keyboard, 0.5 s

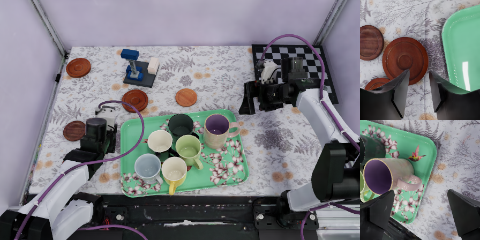R 220 787 510, -51 75 43, 85 35 40, 89. L -290 874 441, -10 65 76, 97 22 -6, 32. Camera 948, -2 86 51, 100 3 0

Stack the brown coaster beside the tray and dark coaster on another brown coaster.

-
